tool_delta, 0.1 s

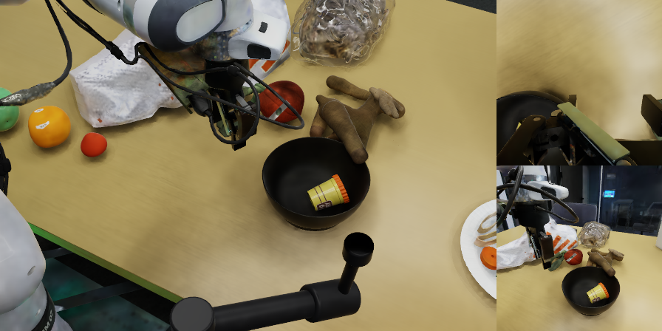R -36 734 716, 2 100 -3, -53 3 85, 62. Camera 863, 0 75 66, 100 0 0

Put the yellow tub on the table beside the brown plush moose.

R423432512501504520499
